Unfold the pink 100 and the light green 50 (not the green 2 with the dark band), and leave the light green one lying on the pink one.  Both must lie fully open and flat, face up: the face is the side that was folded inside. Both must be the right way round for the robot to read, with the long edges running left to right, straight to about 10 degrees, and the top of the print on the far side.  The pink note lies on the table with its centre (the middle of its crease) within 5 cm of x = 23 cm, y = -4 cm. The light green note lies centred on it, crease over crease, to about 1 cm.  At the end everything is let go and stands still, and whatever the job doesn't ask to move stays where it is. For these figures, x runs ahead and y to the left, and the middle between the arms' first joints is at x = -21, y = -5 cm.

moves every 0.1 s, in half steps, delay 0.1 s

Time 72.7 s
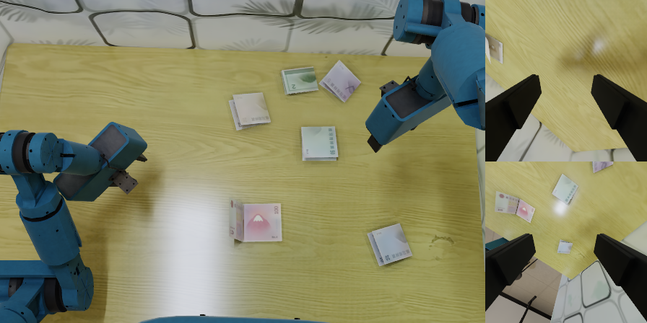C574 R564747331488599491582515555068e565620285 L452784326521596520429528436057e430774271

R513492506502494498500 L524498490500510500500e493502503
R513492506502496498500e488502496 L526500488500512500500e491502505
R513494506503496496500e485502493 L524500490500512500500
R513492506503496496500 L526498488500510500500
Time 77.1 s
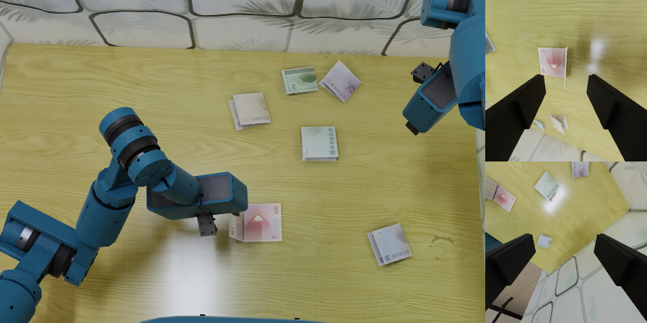C574 R577739338498600499573502568068e562618281 L495782306529596501405529494047e432768283

R500498500 L504500499500502500500
R502500500 L505500497
L505500497500502500500e491494515
Re490504498 L504500499e489492516
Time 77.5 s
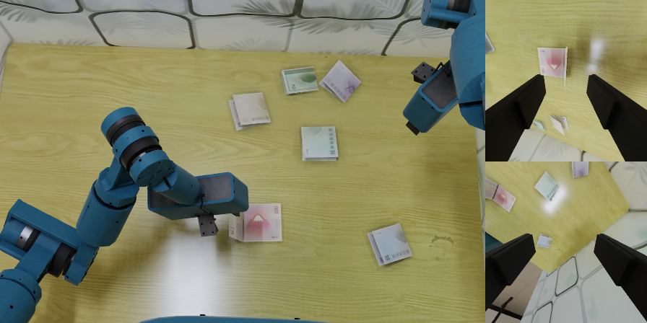C574 R577739338498600499573502568068e562618281 L495782306529596501404529495047e432768284

Re490504498 L502500502500502502500
L504500499
L504498499500502500500
hold
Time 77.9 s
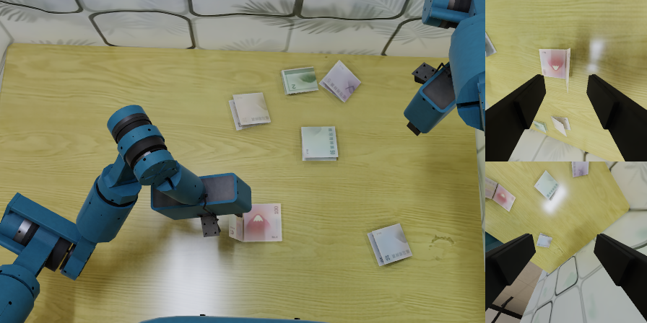C574 R578739338498600499573502568068e561619281 L496782306529596500404529496047e431767286

hold
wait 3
L502512498500500498489
L504524499500502498489
L504526499500502498495
